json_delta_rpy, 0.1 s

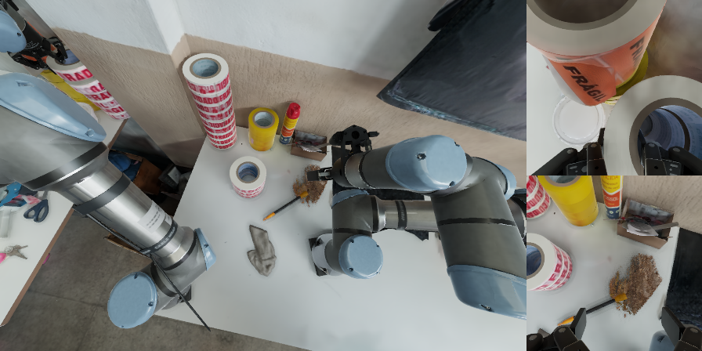R 249 -247 270, 34 0 -94, 0 -100 0, 87. L 776 623 276, 28 20 -94, 58 -82 0, 37. Camera 77 7 751, 37 -12 -92, -15 -99 7

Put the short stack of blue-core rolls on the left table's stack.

{"left": {"position": {"x": 0.0, "y": 0.0, "z": -0.8}, "grip": 0.06}}
